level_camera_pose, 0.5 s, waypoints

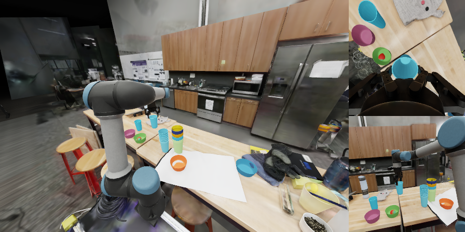R -221 450 924, 0 100 -1, 94 1 33, 71. Camera 678, -2 44 90, 100 5 0
R445613481500600499594501533071

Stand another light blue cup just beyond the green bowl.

R425638496500600500598500522032
